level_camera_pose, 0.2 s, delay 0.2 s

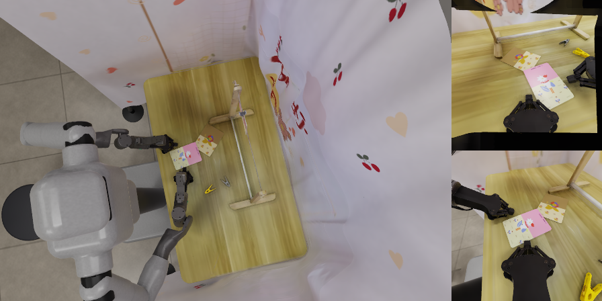R -194 1428 90, 1 55 84, 100 1 -2, 0. L -238 1434 208, 83 56 3, 3 0 -100, 0. Camera 1446, 0 99 12, 100 0 0
R452857273501555584600501498000 L441859302583556503503500400000

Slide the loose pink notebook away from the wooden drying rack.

R458857275502555584600501497000 L447857305584555503503500400000
